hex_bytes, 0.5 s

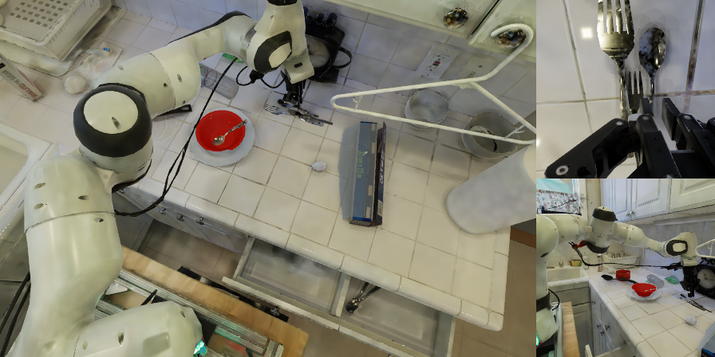R 95 775 583, 18 98 -8, 42 -1 91, 16. Camera 811, 0 93 38, 100 0 0

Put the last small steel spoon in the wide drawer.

7FF7FB7FF7FD8097FCD0D
